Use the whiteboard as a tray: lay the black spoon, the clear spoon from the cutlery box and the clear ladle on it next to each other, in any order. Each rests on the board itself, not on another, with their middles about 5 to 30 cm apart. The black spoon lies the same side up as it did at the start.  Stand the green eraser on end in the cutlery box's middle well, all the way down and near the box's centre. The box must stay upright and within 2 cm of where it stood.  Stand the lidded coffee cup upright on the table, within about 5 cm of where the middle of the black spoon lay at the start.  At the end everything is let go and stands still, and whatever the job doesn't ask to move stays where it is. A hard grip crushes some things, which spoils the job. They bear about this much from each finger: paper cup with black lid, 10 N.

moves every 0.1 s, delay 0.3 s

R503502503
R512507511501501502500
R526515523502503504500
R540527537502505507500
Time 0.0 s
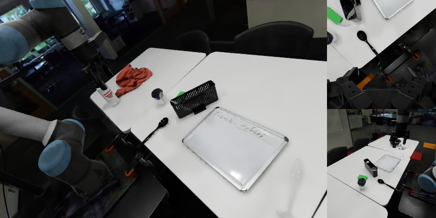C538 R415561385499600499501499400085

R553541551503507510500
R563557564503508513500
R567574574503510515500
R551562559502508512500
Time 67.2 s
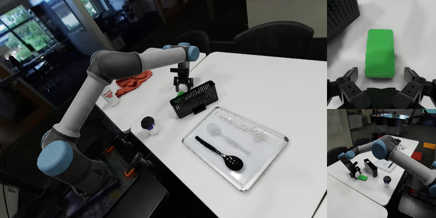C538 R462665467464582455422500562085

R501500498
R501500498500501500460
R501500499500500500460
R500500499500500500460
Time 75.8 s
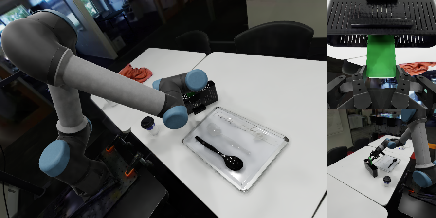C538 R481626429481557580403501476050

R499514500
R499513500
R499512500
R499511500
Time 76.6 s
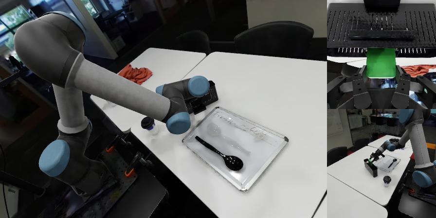C538 R481631429481557580403501477050

R499507500
R499507500
R499506500
R499505500
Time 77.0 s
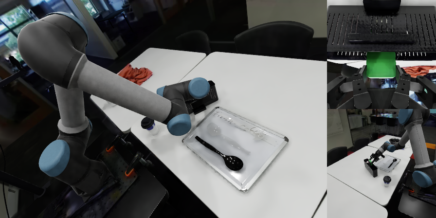C538 R481633429481557580403500477050

R499505500
R499505500
R499505500
R499505500
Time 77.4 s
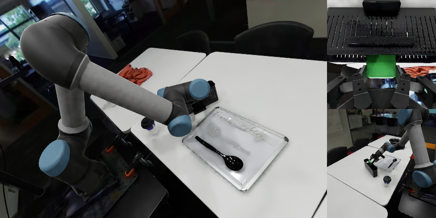C538 R481635429481557580403500477050

R499505500
R499505500
R499505500
R499504500
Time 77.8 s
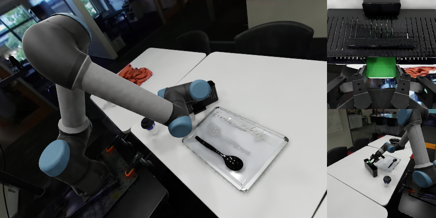C538 R481636429481557580403500477050

R499503500
R499502500501500501520
R499502500501500501520
R499501500500500501520
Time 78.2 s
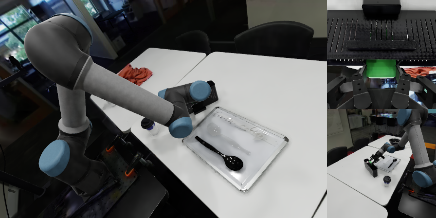C538 R481636429481557580403500477050

R499501500500500500520
R500500500500500500515
hold
hold
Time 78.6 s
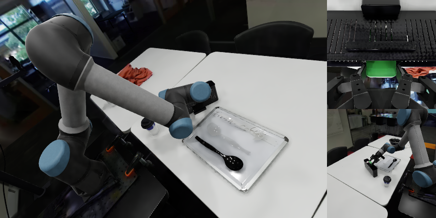C538 R481637429481557580403500477069

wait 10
R500494500495500499500
R500489499491500498500
R500479499484500496500
R500472499479500494500
R501466499475500493500
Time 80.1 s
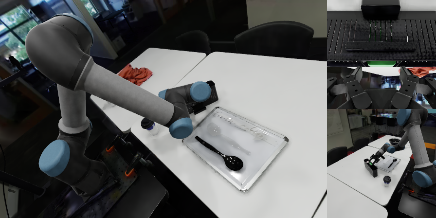C538 R480636429481560578403499477070

R501462499473500492500
R502460499472500492500
R502459498471500492500
R501463498474500493500
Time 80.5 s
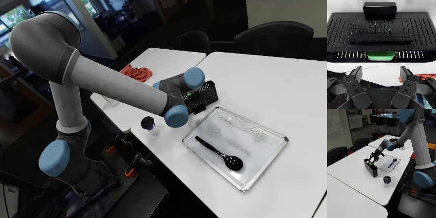C538 R480629429484574565403499476070

R501467499477500494500
R501475499484500496500
R501483500490500497500
R501489500495500498500
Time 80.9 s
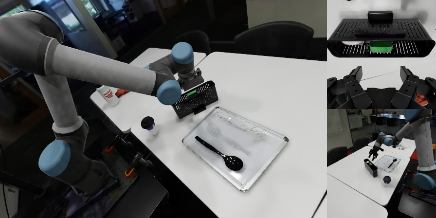C538 R481621428488588547403499476070

R500493501
R500495501
R500496501
R500497501
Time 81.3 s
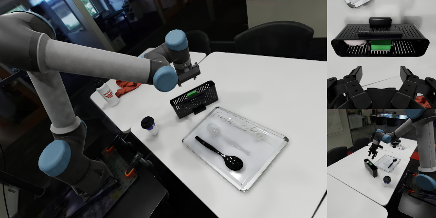C538 R481619428489590541403499477070

R500498501
R500499500
hold
hold
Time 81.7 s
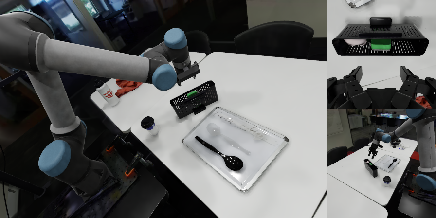C538 R481618428490591541403500476070

hold
hold
hold
hold
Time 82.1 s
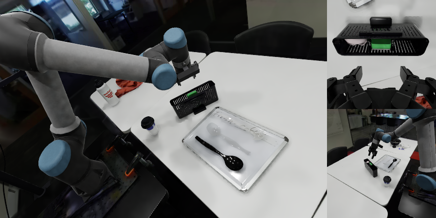C538 R481618428490591541403500476070

hold
hold
hold
hold
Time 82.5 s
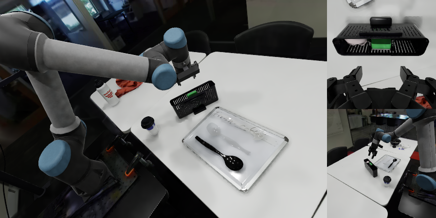C538 R481618428490591541403500476070

hold
hold
hold
hold
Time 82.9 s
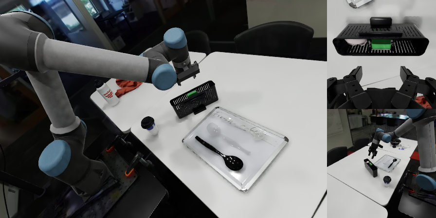C538 R481618428490591541403500476070

done
